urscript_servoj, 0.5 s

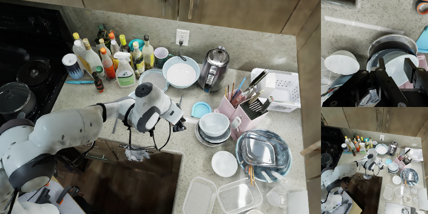R joints -6 26 -10 -100 -22 149 52, 721 -230 202, 30 -36 -88, 75 66 -2, 36. Camera 325 -451 1223, 34 31 -89, 66 -75 -1
servoj([-0.1109, 0.4591, -0.1687, -1.7525, -0.3866, 2.5958, 0.9151])
rq_move(152)

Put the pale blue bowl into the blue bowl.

servoj([-0.1333, 0.6718, -0.2054, -1.4171, -0.3296, 2.4470, 1.0086])
rq_move(151)
